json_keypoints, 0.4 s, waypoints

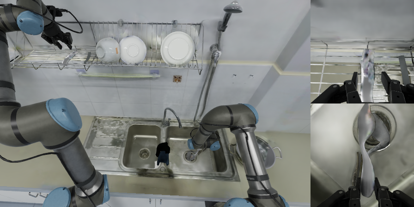R 567 -414 -134, 0 -1 -100, 68 73 -1, 28. L 667 492 731, 37 2 -93, 4 -100 0, 51. Camera -104 -39 1162, 67 4 -75, 5 -100 0
{"right": {"points": [567.3, -413.6, -14.4, 550.6, -432.2, -134.2, 583.4, -396.6, -134.5]}, "left": {"points": [621.9, 490.2, 841.8, 668.2, 457.1, 730.4, 665.5, 527.5, 730.6]}}

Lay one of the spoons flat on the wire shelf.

{"right": {"points": [517.2, -418.0, 129.4, 524.4, -415.3, 9.2, 542.4, -406.6, 12.2]}, "left": {"points": [492.2, 482.1, 875.3, 532.3, 442.9, 763.6, 530.3, 512.6, 760.3]}}
